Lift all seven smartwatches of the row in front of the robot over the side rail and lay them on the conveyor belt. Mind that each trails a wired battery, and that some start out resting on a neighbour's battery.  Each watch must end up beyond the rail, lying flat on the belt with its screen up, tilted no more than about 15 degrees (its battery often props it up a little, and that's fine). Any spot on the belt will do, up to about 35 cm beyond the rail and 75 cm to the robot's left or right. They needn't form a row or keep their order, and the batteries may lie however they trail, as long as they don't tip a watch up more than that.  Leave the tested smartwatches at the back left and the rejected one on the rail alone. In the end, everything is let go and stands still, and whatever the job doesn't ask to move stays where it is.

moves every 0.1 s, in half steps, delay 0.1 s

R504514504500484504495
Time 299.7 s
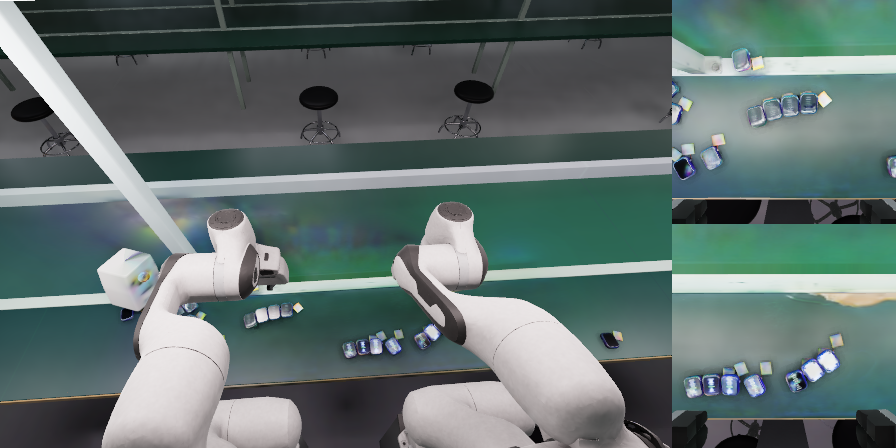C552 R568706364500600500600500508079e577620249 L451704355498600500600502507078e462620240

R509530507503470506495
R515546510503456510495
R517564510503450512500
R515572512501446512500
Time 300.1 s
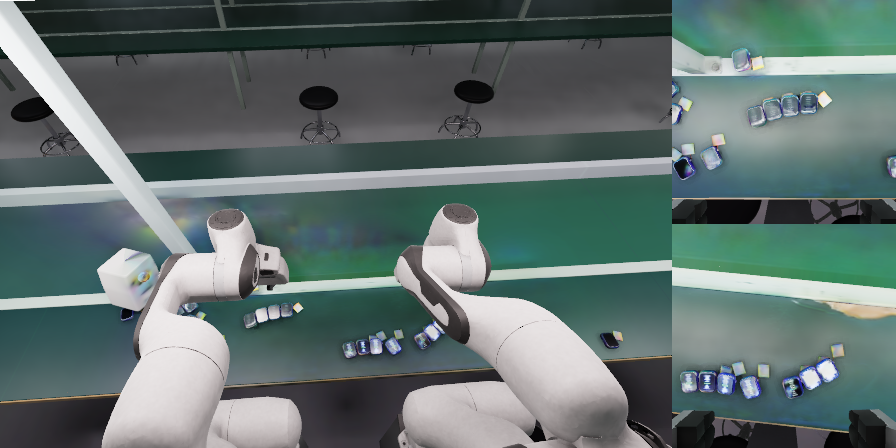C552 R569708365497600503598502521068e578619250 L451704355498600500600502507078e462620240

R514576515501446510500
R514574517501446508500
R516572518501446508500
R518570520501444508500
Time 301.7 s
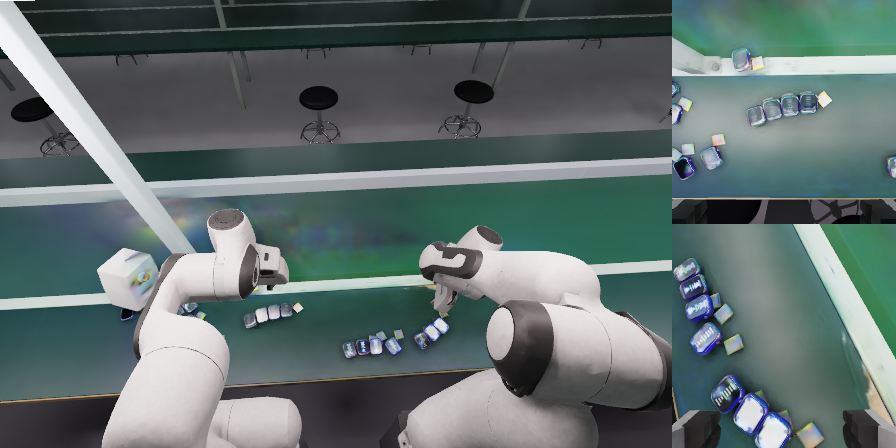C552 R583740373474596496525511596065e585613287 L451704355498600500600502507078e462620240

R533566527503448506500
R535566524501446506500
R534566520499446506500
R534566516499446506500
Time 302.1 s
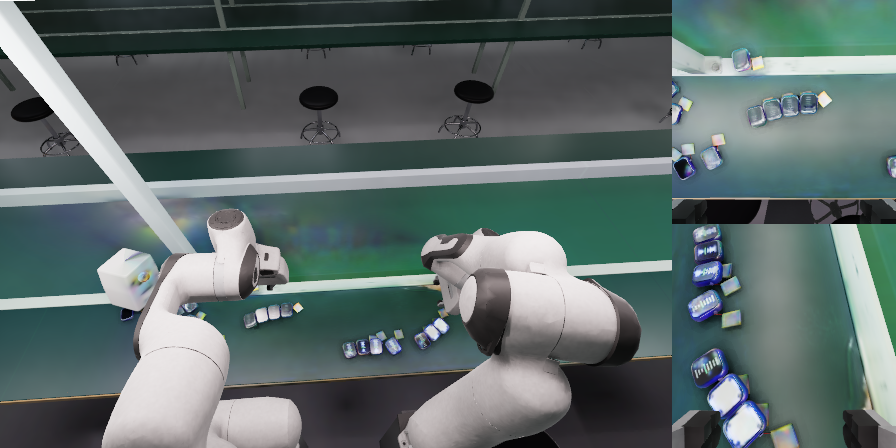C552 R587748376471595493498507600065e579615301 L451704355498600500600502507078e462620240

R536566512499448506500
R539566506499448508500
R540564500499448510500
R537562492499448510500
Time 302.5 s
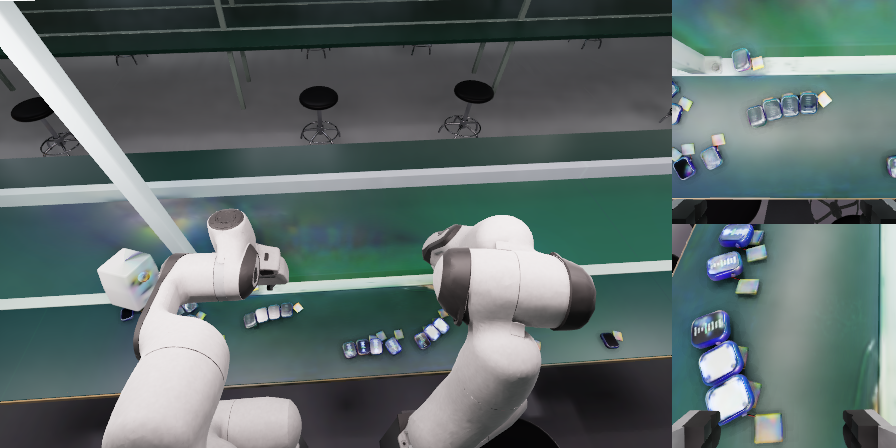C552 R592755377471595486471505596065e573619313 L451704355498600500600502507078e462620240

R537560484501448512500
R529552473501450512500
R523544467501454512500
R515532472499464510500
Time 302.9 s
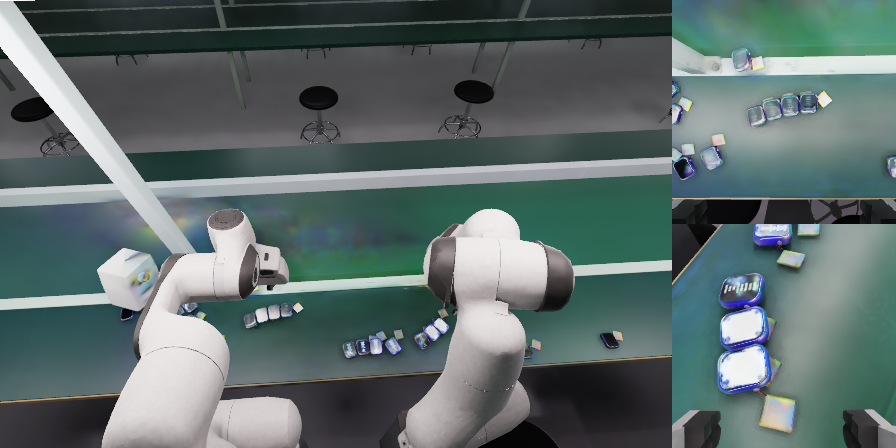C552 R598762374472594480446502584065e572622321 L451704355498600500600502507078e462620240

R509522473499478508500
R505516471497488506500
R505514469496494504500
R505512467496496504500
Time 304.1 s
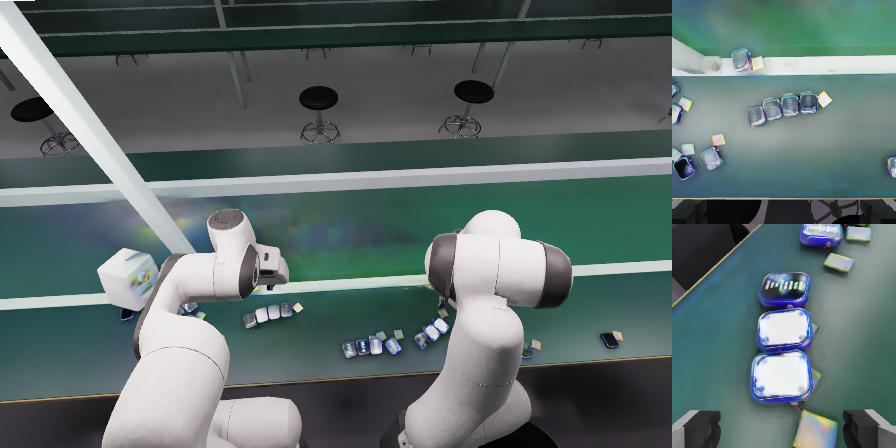C552 R600766366471593476437501578065e573623323 L451704355498600500600502507078e462620240

R501500488
R501500492
R500498496
R498496500
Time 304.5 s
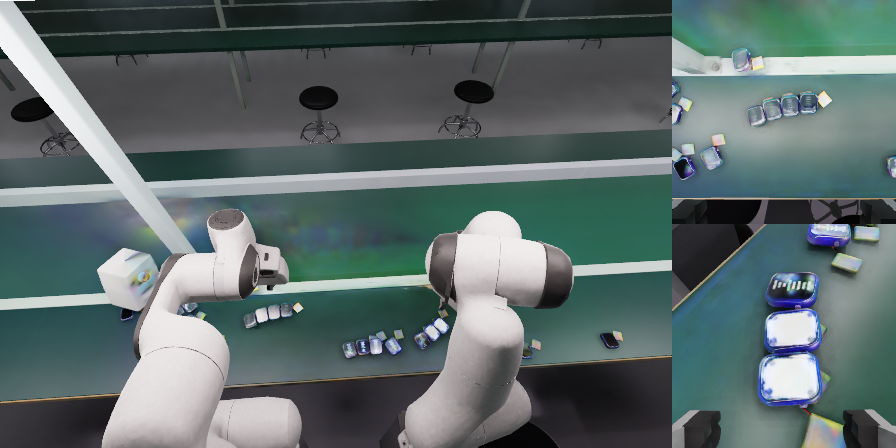C552 R601767365471593475436501577065e573623323 L451704355498600500600502507078e462620240

R496496502
R496496502
R496496500
hold
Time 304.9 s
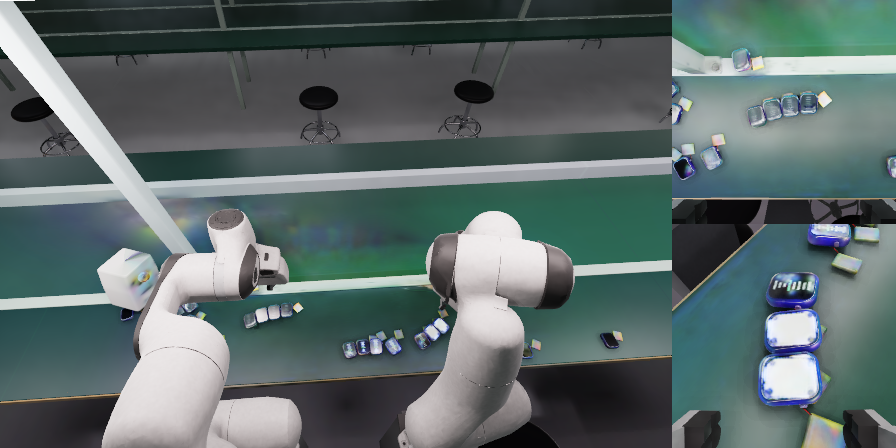C552 R601767365471593476436500577065e573623323 L451704355498600500600502507078e462620240

hold
hold
hold
hold
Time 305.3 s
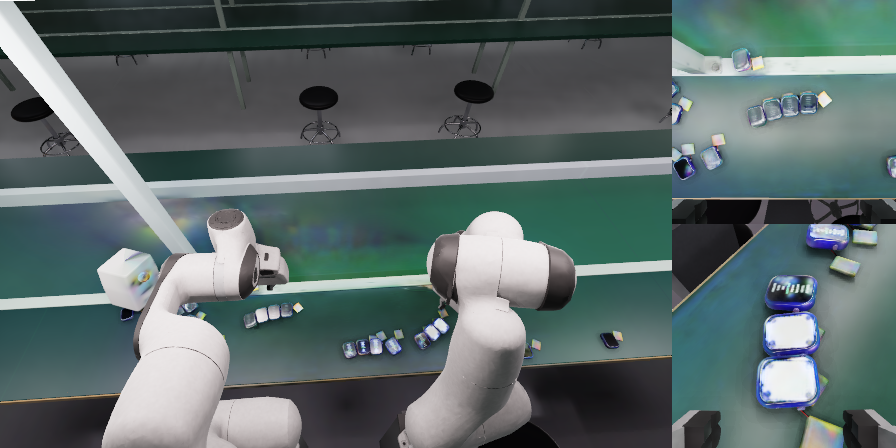C552 R600766365471593476436500577065e574623322 L451704355498600500600502507078e462620240

hold
R489510495500496498500
R477520488500492498500
R470530483500490498500
R470534483500490498500
R478536486500492500500
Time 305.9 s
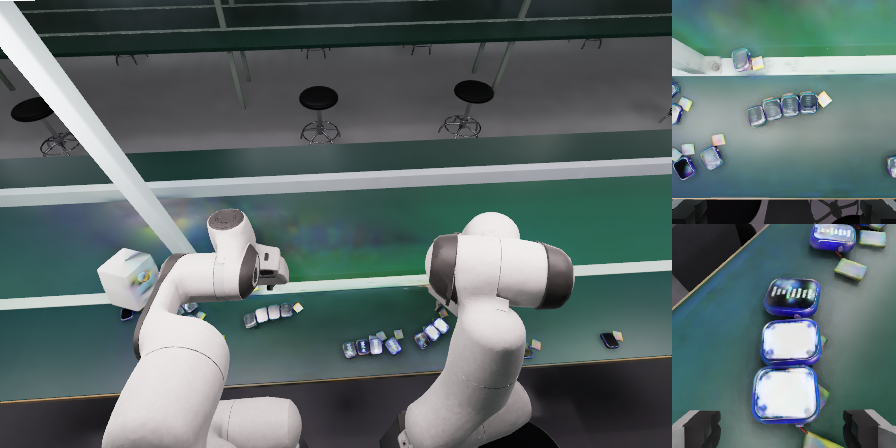C552 R597768363473593475434501575065e573623323 L451704355498600500600502507078e462620240

R487536491
R493536495
R500538496
R502540498
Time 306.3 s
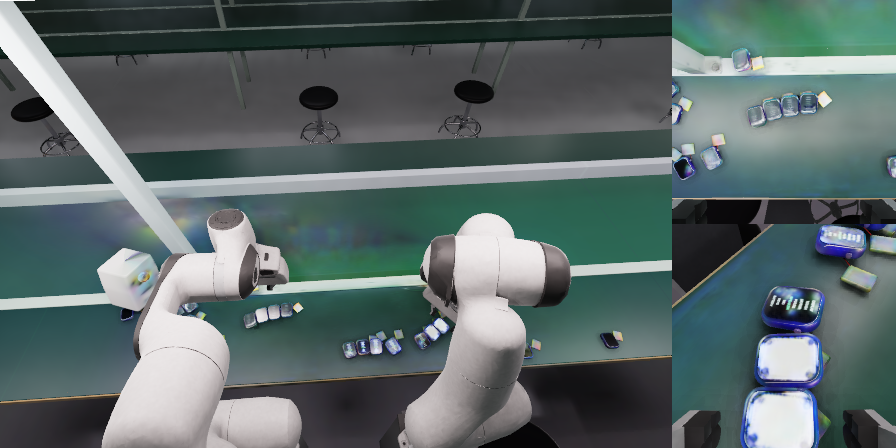C552 R594770361473593475431500572065e572623323 L451704355498600500600502507078e462620240

R502540498
R502540498
R502536500
R502534500
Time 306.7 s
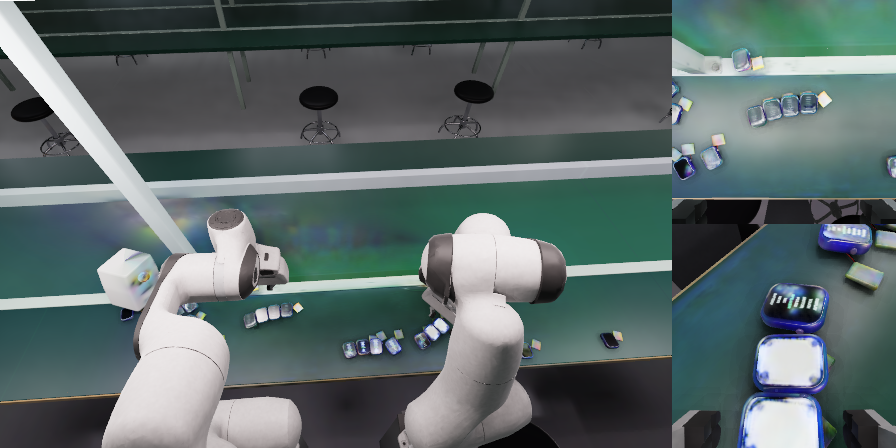C552 R593772361473593475431500572065e572624325 L451704355498600500600502507078e462620240

R504530502
R504526504
R504524504
R505524506
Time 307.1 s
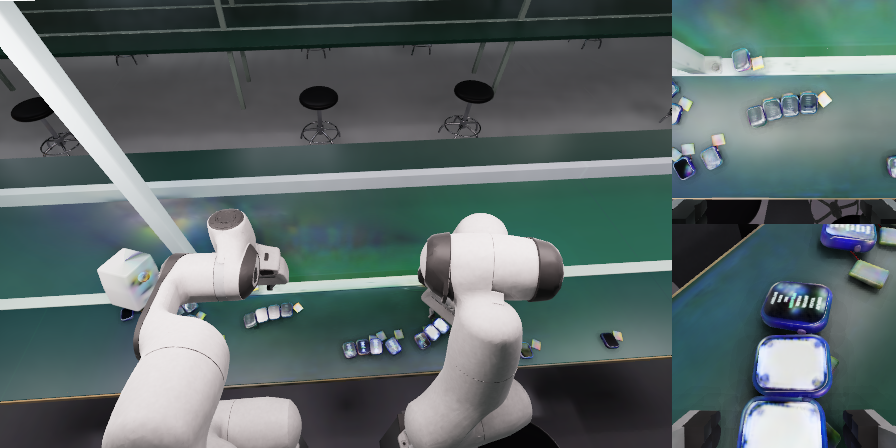C552 R593774360473593475431500572065e572625326 L451704355498600500600502507078e462620240

R505522506498502498495
R505520506498500498495
R503514508498500498495
R501506506498500500491
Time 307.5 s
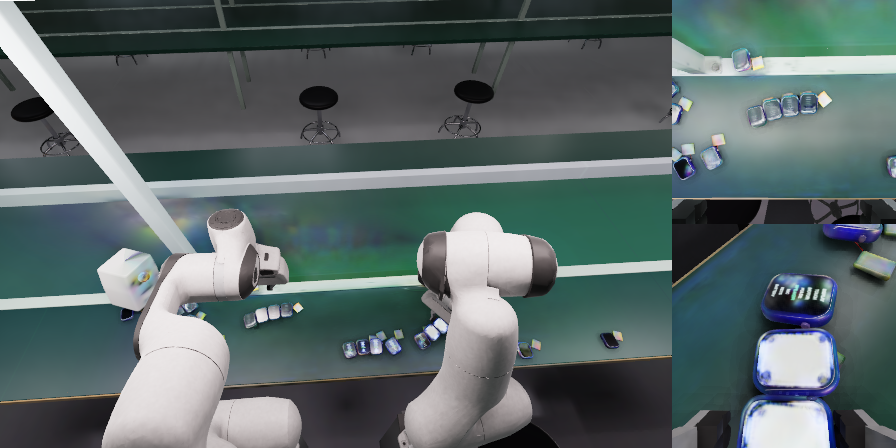C552 R594776360473593474432500573056e571627328 L451704355498600500600502507078e462620240

R498500504500500500491
R496496502500500500491
R496496498500500502491
R496496498500500502495
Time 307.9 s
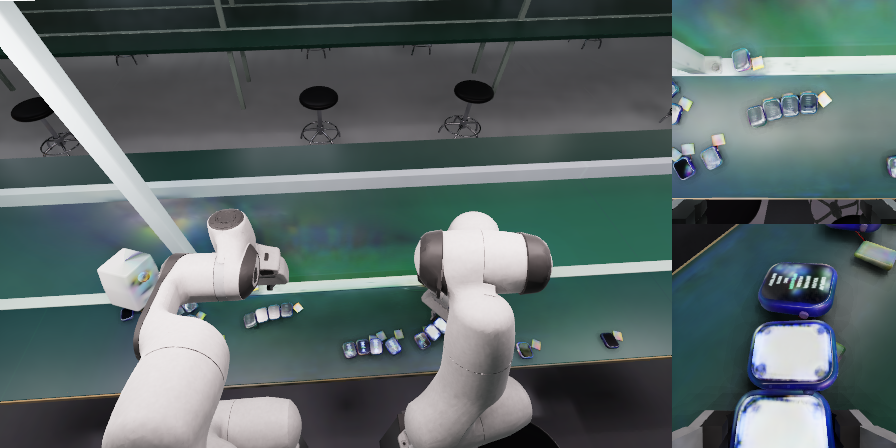C552 R594777361474593474431501573050e570628330 L451704355498600500600502507078e462620240

R496496498500500502495
R496496498500500500495
R496496498500500500506
R496496498
R498496496
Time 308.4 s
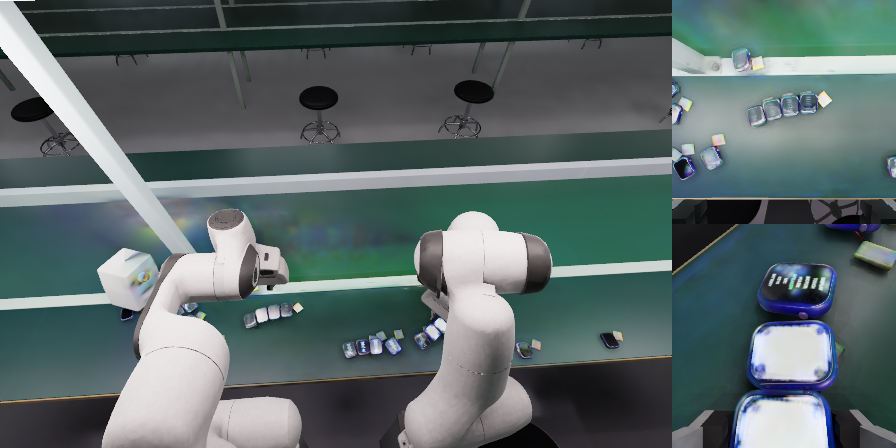C552 R594777361474593474431501573050e570628330 L451704355498600500600502507078e462620240

R498496496
R500496496
R500496496
R500496496
R500496496
R500496496
R500496496
R500496498
R498496498
R498496498
R498496500
R498496500
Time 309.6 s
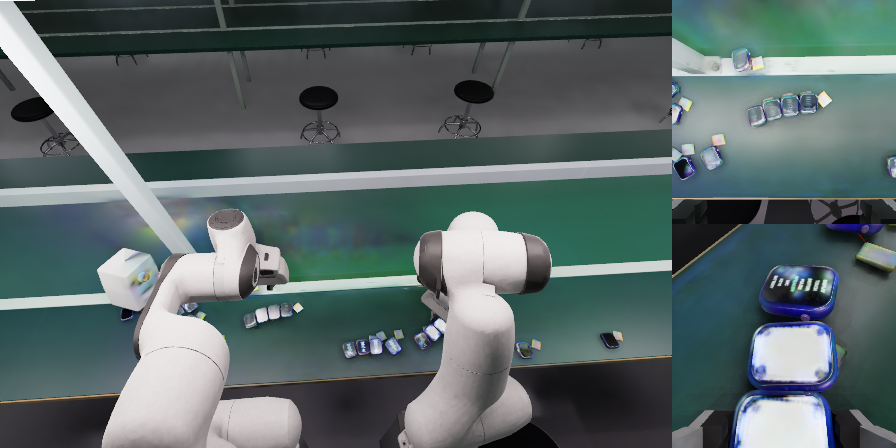C552 R594777360474593474431501573050e570628330 L451704355498600500600502507078e462620240

R498496502
hold
hold
hold
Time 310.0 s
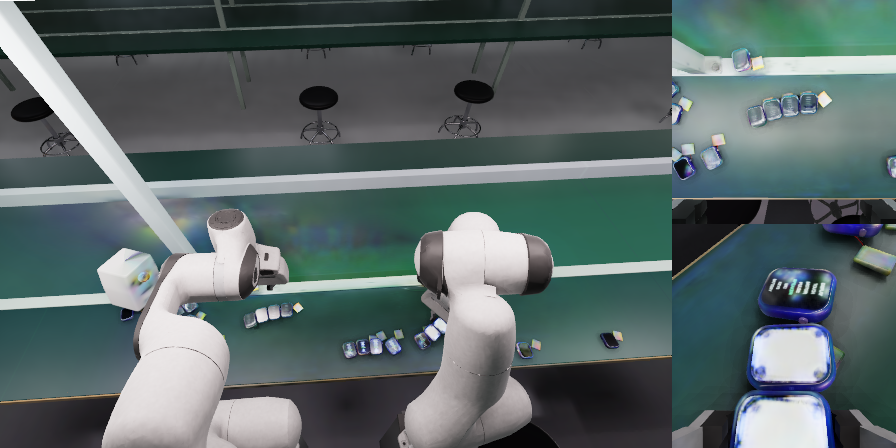C552 R594776361473593474431500573050e570627329 L451704355498600500600502507078e462620240

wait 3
R502490500
R504478500
R509456507500504500500
R513438513500506502500
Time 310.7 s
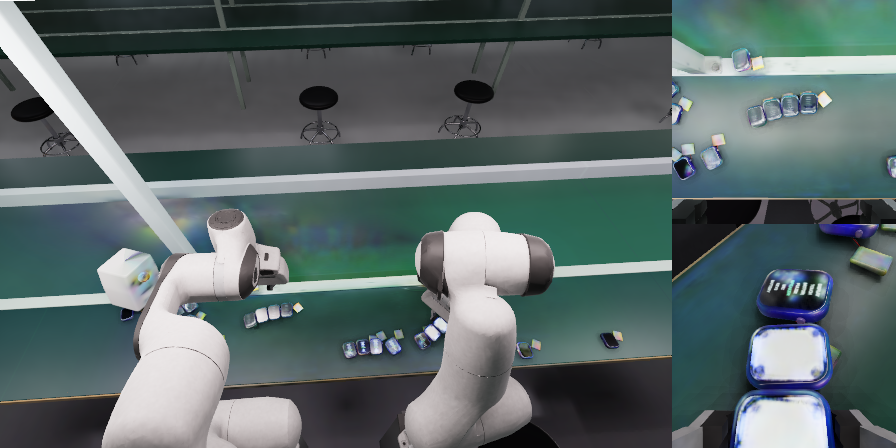C552 R594775361474593475432501573050e571627328 L451704355498600500600502507078e462620240

R522434534500508502500
R528440551500510502500
R536458569500510500500
R543478582500510500500
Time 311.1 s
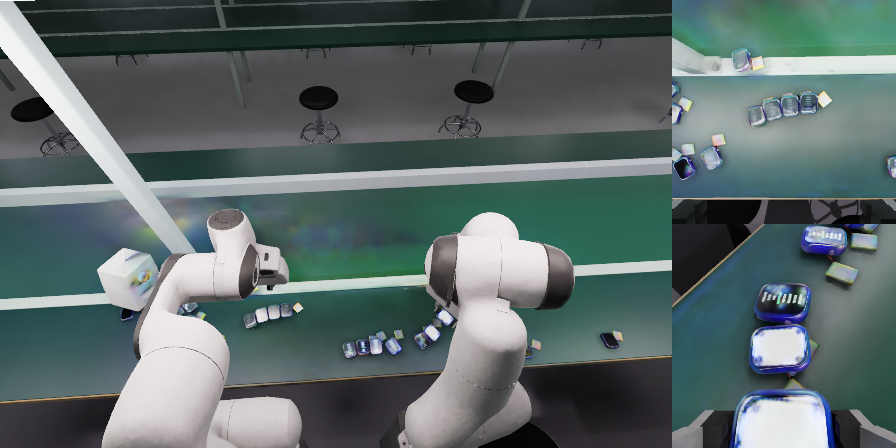C552 R596767365471593477436499577050e573623322 L451704355498600500600502507078e462620240

R552494587498508498500
R560506588496508498500
R568518587494510497500
R570526589492510497500
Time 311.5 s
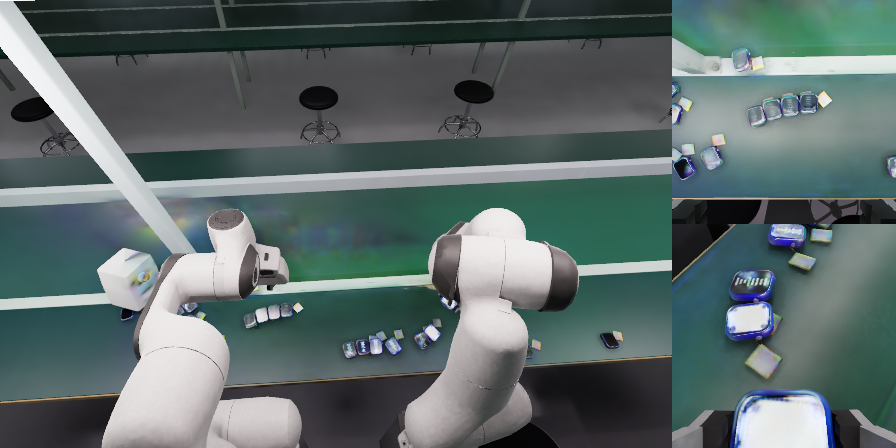C552 R600761376469593481441497581050e574623323 L451704355498600500600502507078e462620240

R568532589492510497500
R566534591492510499500
R564536592494510499500
R564536594494512501500
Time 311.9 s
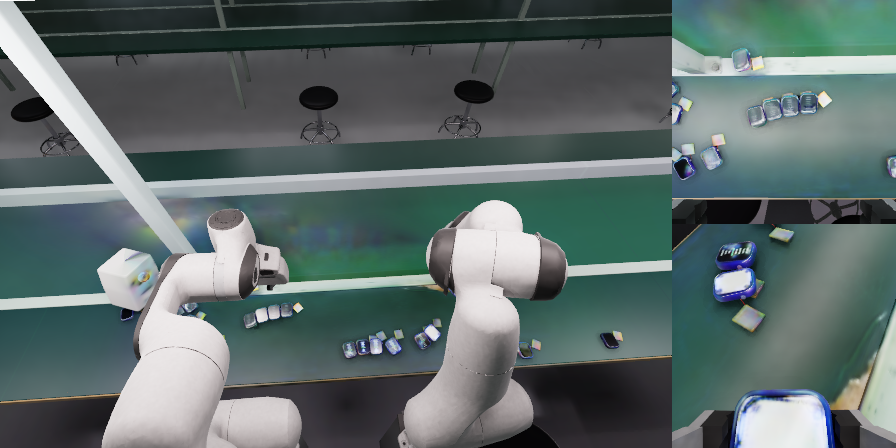C552 R608761387469593481446499584050e575628330 L451704355498600500600502507078e462620240

R562536594496512500500
R560534594496512502500
R561534596496512502500
R559536596496512502500
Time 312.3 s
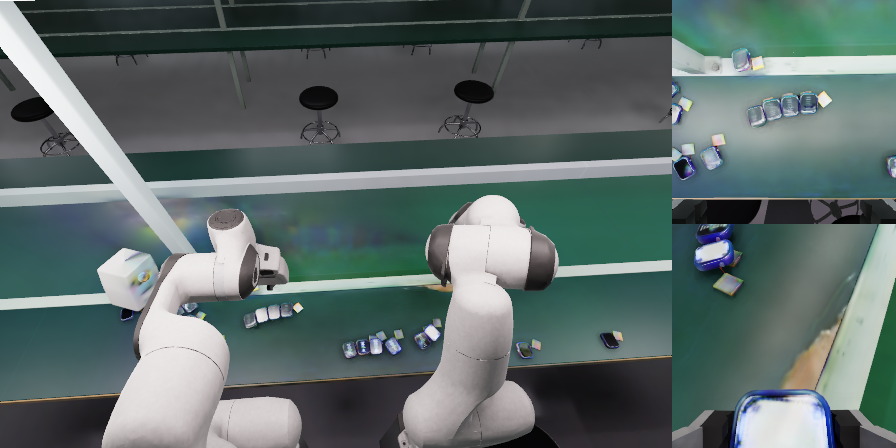C552 R616761399468593482451500587050e577634337 L451704355498600500600502507078e462620240

R557536597496514502500
R555538599498514504500
R551540599498512504500
R549540599498512504500
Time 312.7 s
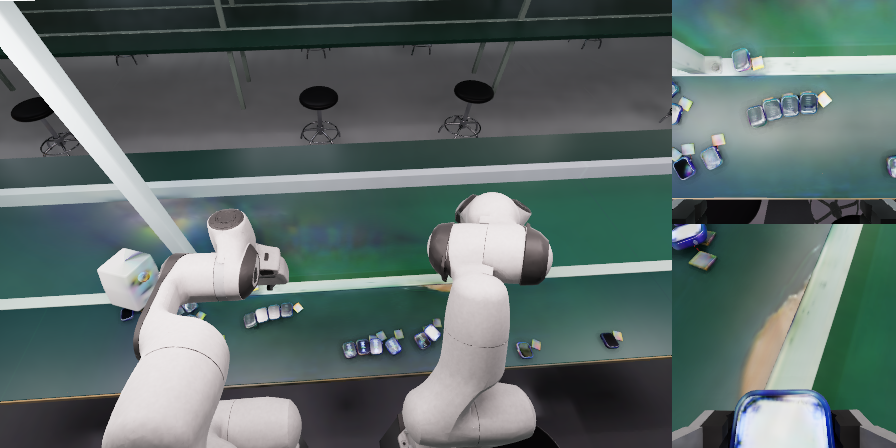C552 R623760411468593484457500590050e581640343 L451704355498600500600502507078e462620240

R543542602496512504500
R535546603498512504500
R527546580498508504500
R517558569498508504500
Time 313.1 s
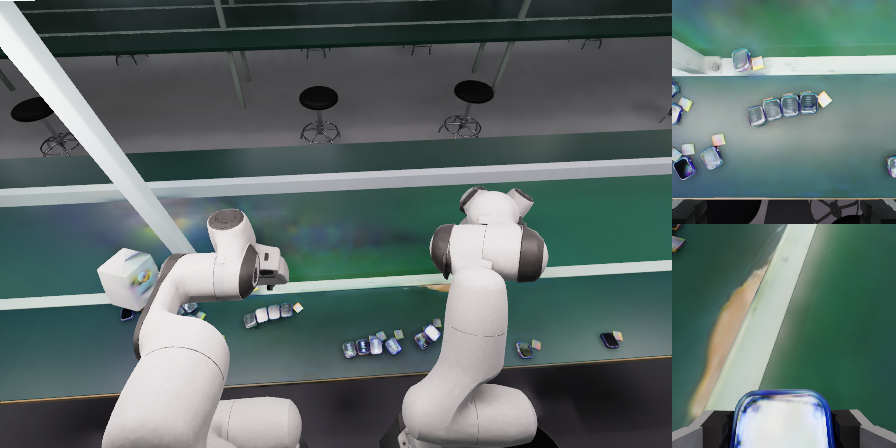C552 R628760424467593486462500593050e584648349 L451704355498600500600502507078e462620240

R510566557499508506500
R508568553499508506500
R508562541499506506500
R509562531499504506500
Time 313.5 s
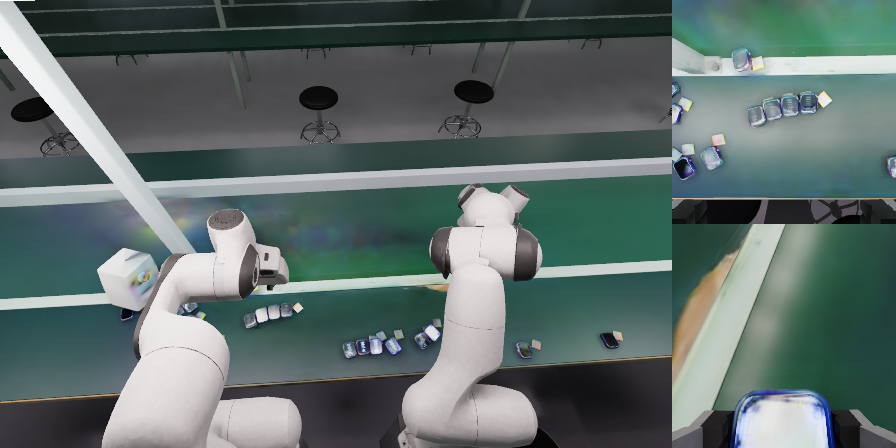C552 R628764431467593487465501594050e586654353 L451704355498600500600502507078e462620240

R511560523499502506500
R510558517501502506500
R510556515501502506500
R509550513501502506500
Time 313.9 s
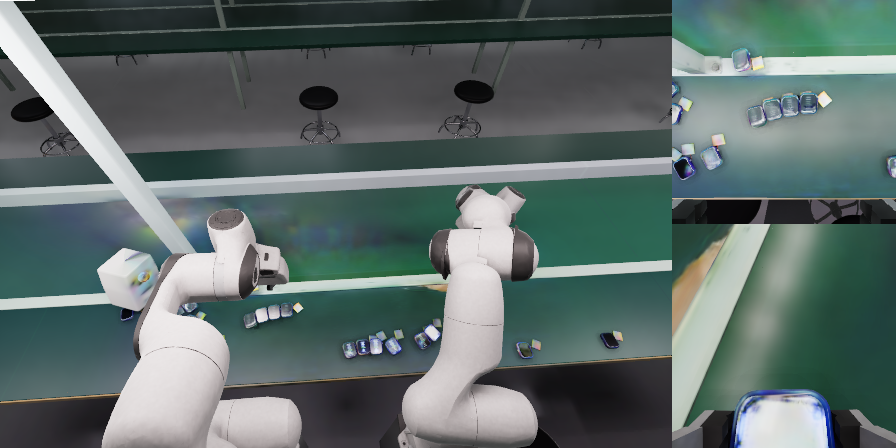C552 R628768433467593486466501594050e587658354 L451704355498600500600502507078e462620240

R509550513501502506500
R509550513501502506500
R509546511501502506500
R509546511503502506500
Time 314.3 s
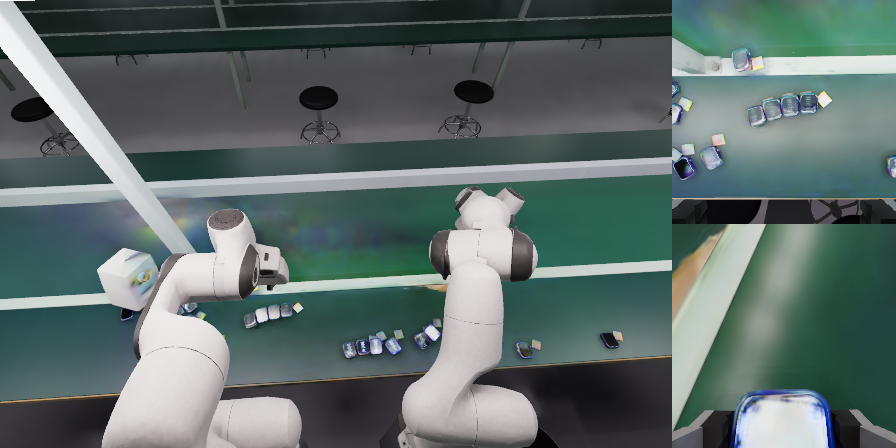C552 R628770433467593486466502594050e587660355 L451704355498600500600502507078e462620240

R509546511503502506500
R509544511503502506500
R509544511503502506500
R509542511
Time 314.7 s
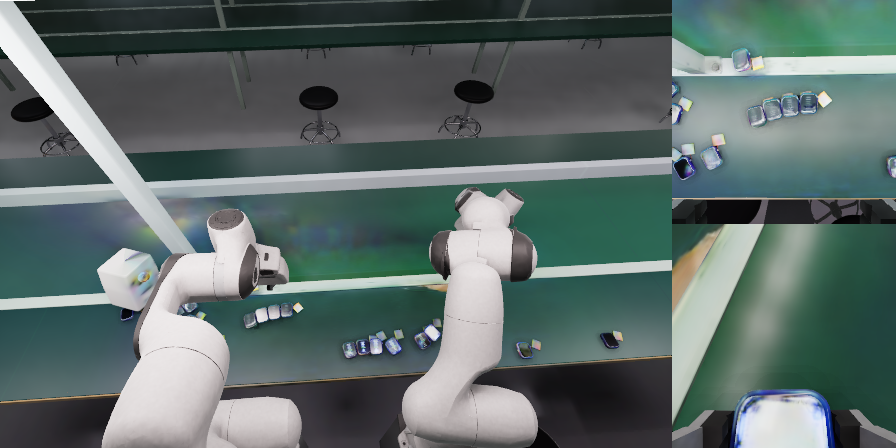C552 R628771433466593486466502594050e588661355 L451704355498600500600502507078e462620240

R509540511
R509540511
R511538511
R511536509
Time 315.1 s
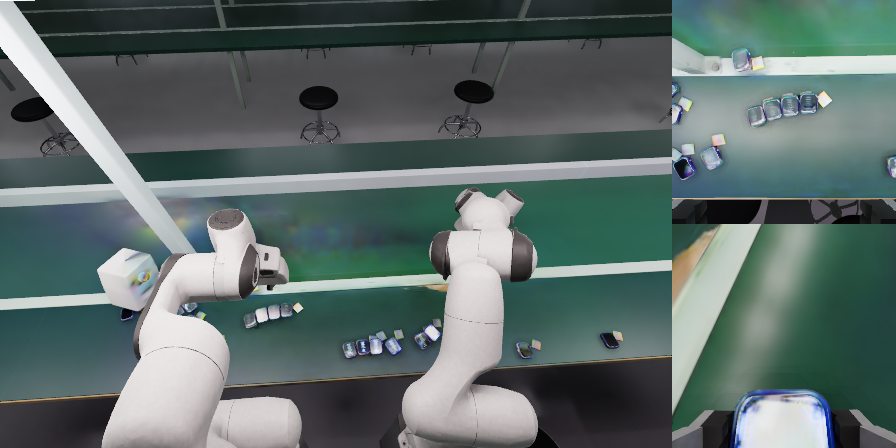C552 R628772433465593486466501594050e588662356 L451704355498600500600502507078e462620240

R511528507
R505516506
R500502504
R496496502
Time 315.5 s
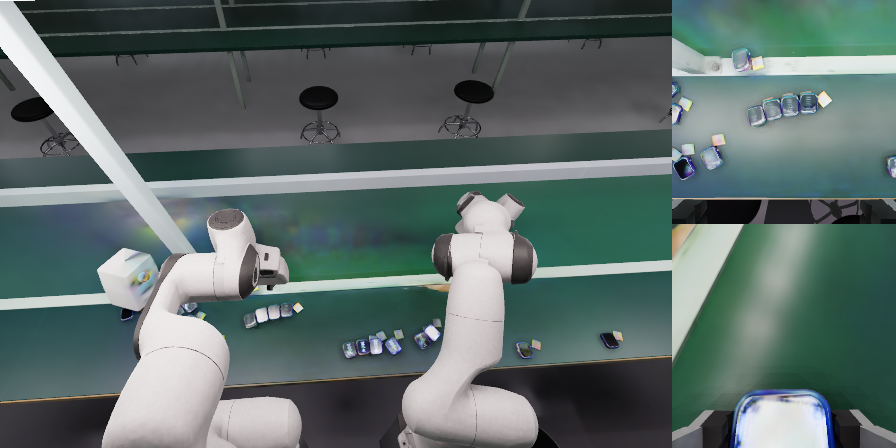C552 R629777434464592487468500595050e591666357 L451704355498600500600502507078e462620240

R496496498
R498496498
R500496496
R500496496
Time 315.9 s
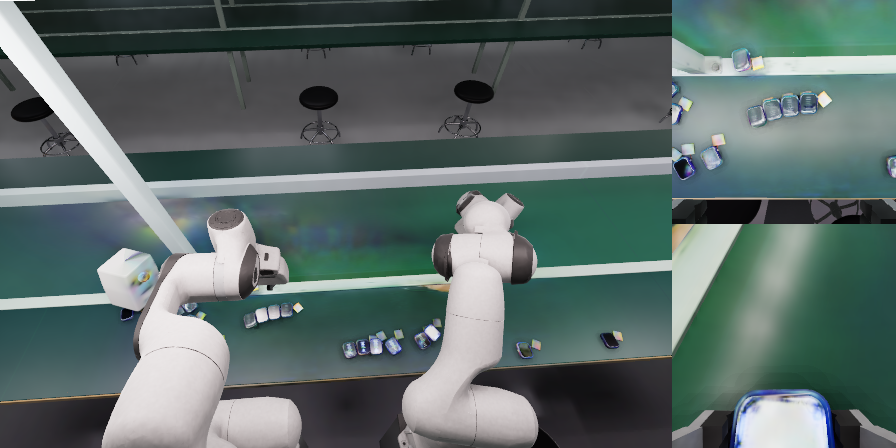C552 R629777435464592487467500594050e591666357 L451704355498600500600502507078e462620240

R500496496
R500496496
R500496496
R500496496
R500496496
R500496496
R498496496
R498496496
R498496496
R498496496
R498498496
R498498496
R498498496
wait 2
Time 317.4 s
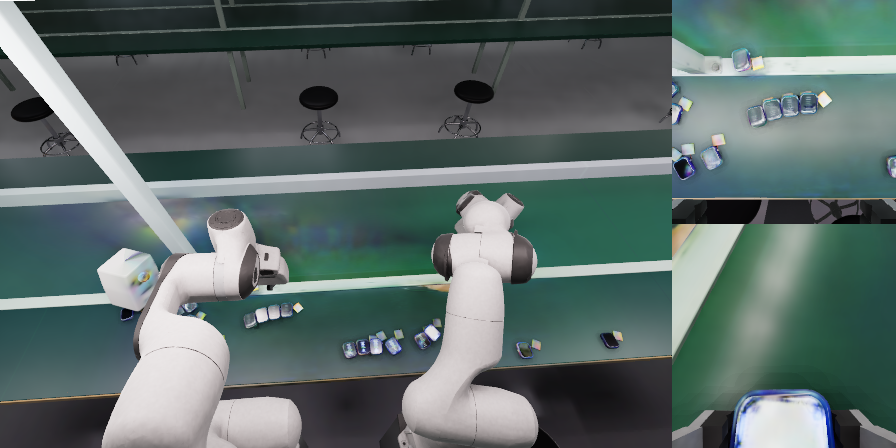C552 R629776434464592487467500594050e590665357 L451704355498600500600502507078e462620240

hold
R502500502
R504500504
R504496504500500498520
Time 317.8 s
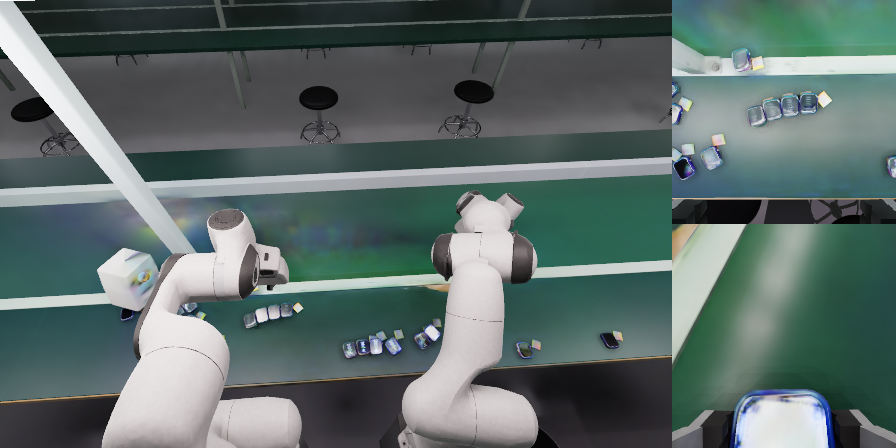C552 R629776434464592487467500594050e590665357 L451704355498600500600502507078e462620240

R504492504500500498520
R502478504500500500514
R500466502
R490452481498496500500
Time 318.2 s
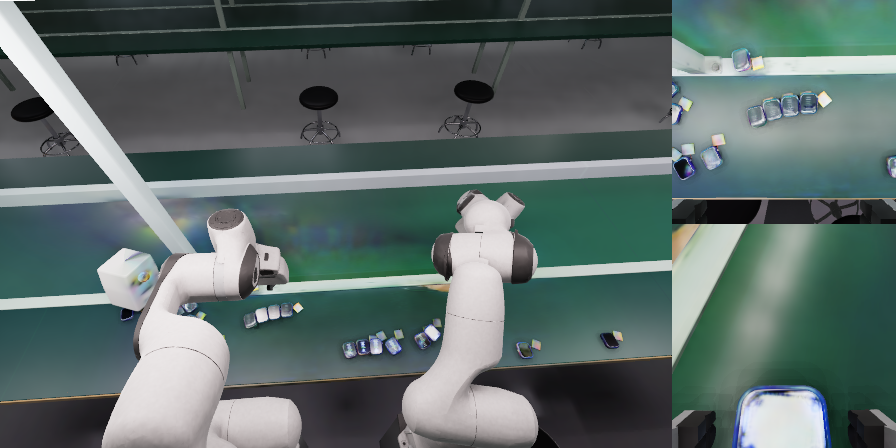C552 R629775435464593488467499594069e590664356 L451704355498600500600502507078e462620240

R479442458498492500500
R464452429496488500500
R456464410496486498500
R453480400496486496500
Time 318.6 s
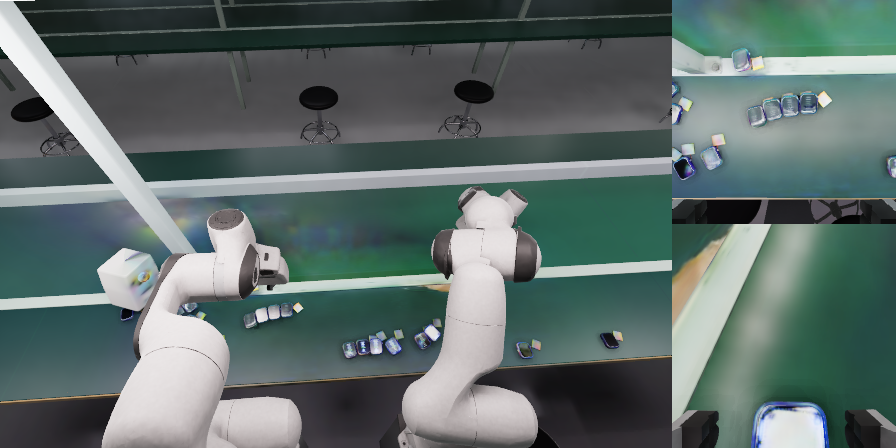C552 R627768431463592488465498594067e588657354 L451704355498600500600502507078e462620240

R453490396496484496500
R453494396496484496500
R455494398498484496500
R457492402498484496500
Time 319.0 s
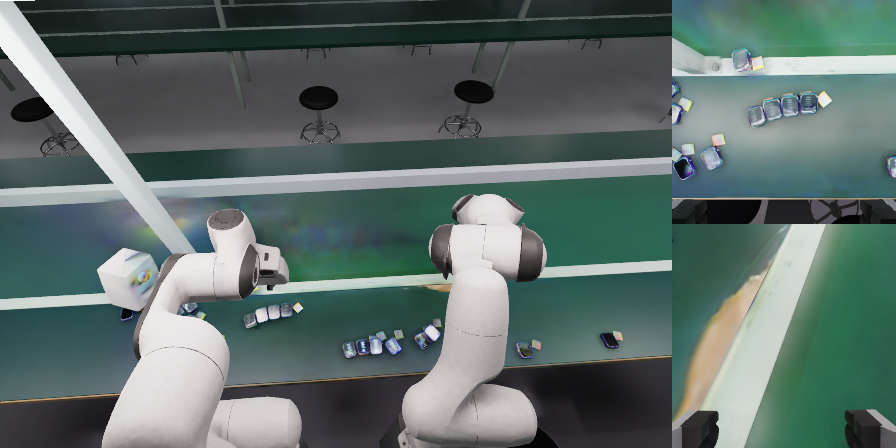C552 R620767417464592485459499591067e583646348 L451704355498600500600502507078e462620240

R458490404498482496500
R458488408498482496500
R458488410500484496500
R458488412500484496500
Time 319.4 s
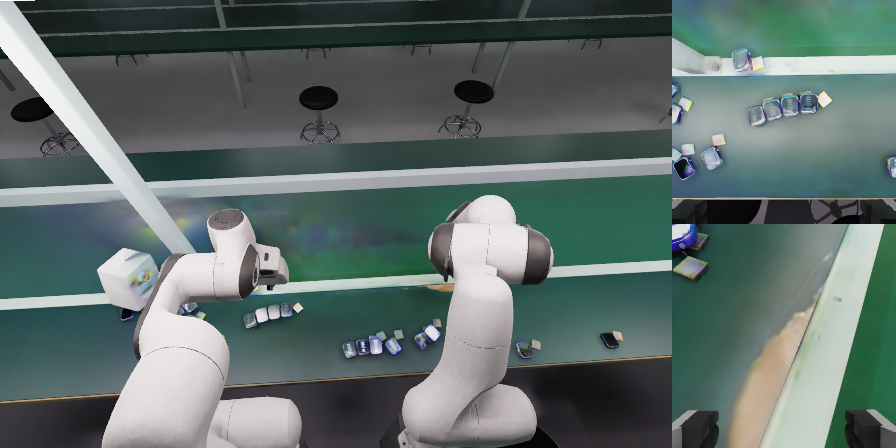C552 R613768403465592482453499588067e580638342 L451704355498600500600502507078e462620240

R458488412500482496500
R457488414500482496500
R457486416500482496500
R457486420502484496500
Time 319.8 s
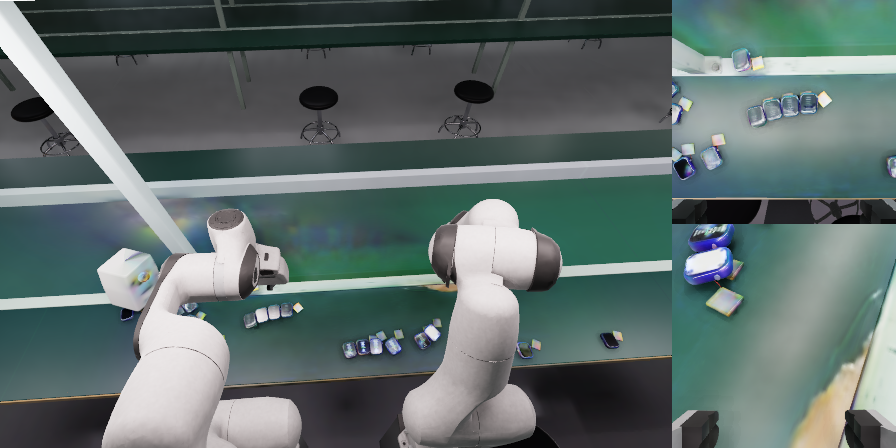C552 R606768389467592480448500585067e578632335 L451704355498600500600502507078e462620240

R457486420502484496500
R457486422502482498500
R458486424502482498500
R473486451502486498500
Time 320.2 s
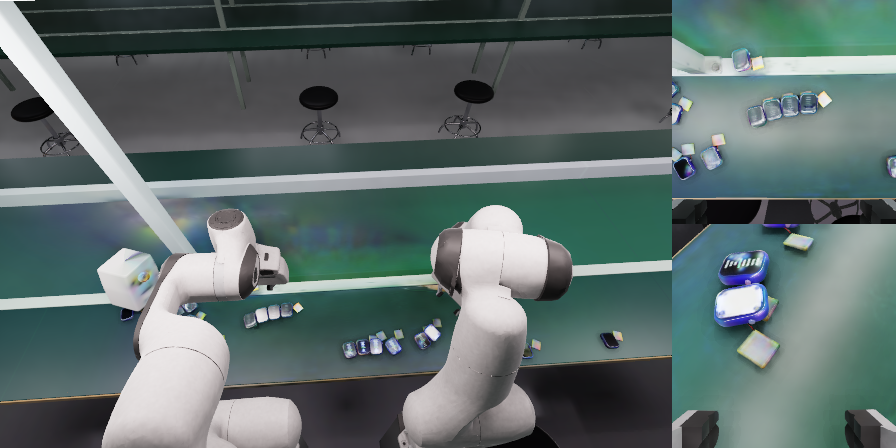C552 R599768375468592477443501582067e577626328 L451704355498600500600502507078e462620240

R476486460504488496500
R480486468504488496500
R481486470504488496500
R484488480502490496500
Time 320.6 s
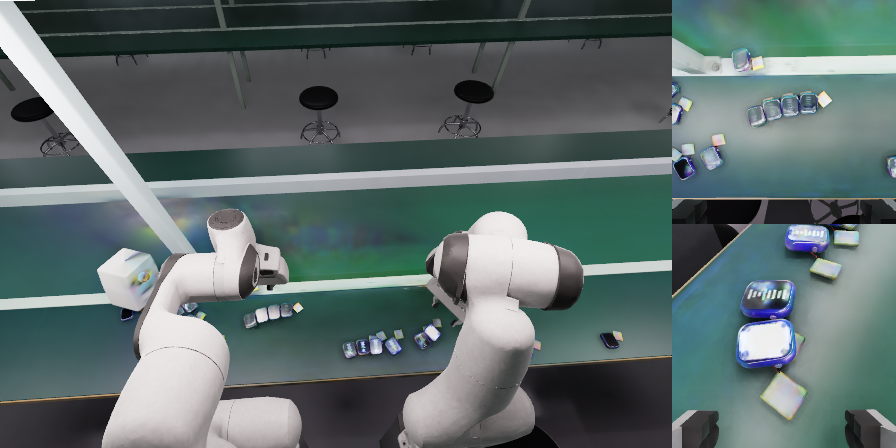C552 R595768366469592476439501579067e577623322 L451704355498600500600502507078e462620240

R486488485502490498500
R491488493504490498500
R494488497504490496500
R496488498504490496500
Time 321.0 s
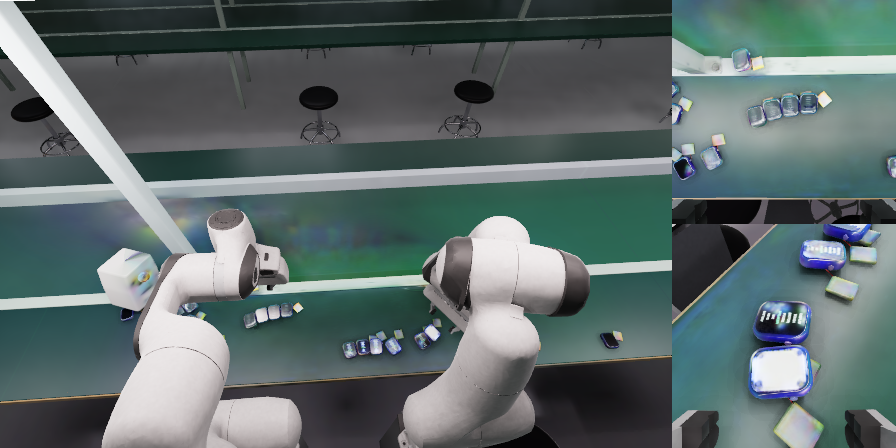C552 R592768360470592475437500578067e577621319 L451704355498600500600502507078e462620240

R494488501502490496500
R494488503502492498500
R494490505504494498500
R499490506504494496500
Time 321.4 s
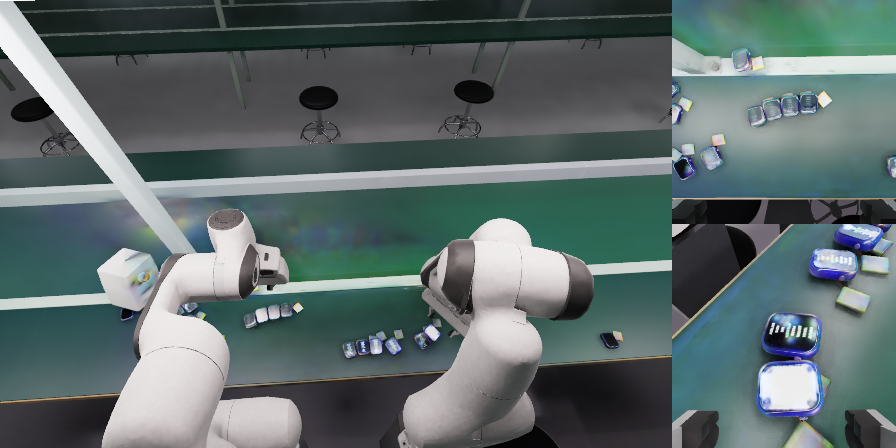C552 R591767357470592474435501576067e577620317 L451704355498600500600502507078e462620240

R501490512504494496500
R502490516504494498500
R502488520504496498500
R504490522
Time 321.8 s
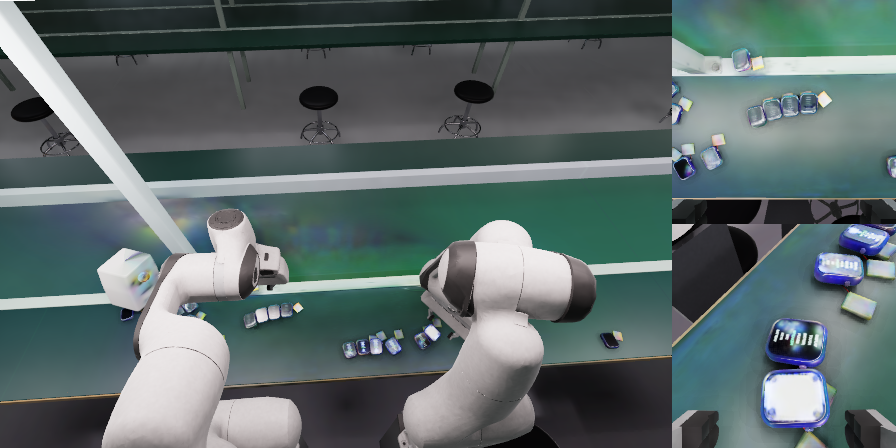C552 R590767356471592474435500576067e577620316 L451704355498600500600502507078e462620240

R504490522
R504490522
R504490520
R504492518
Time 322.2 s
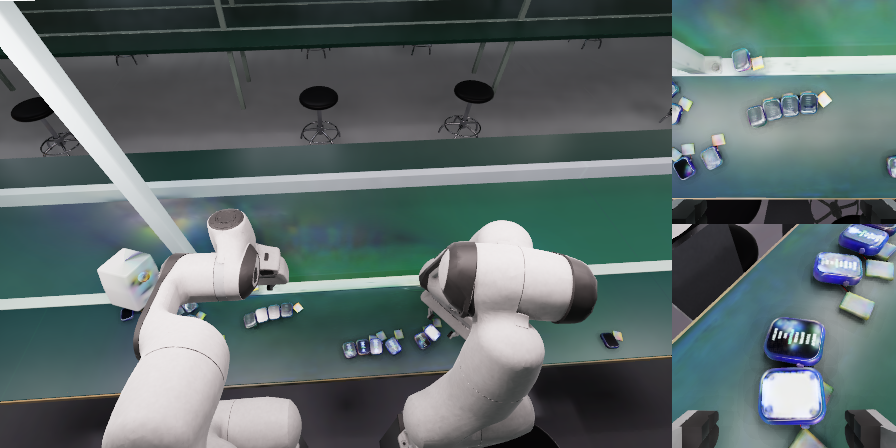C552 R590767357472593475434500575067e577620315 L451704355498600500600502507078e462620240

R505496513
R505500510
R504502504
R504504500
